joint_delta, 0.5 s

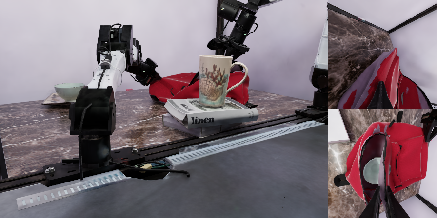R joints 43 83 70 -52 5 -54, 275 -193 161, 37 20 -91, 93 -1 38, 15. L joints -33 158 138 -8 37 -45, 538 -61 87, 28 -88 -38, -33 -46 83, 0. Camera -552 563 269, 83 -49 -25, -51 -86 -1

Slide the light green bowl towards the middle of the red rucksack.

R499499505500504501485 L502503505482500498500
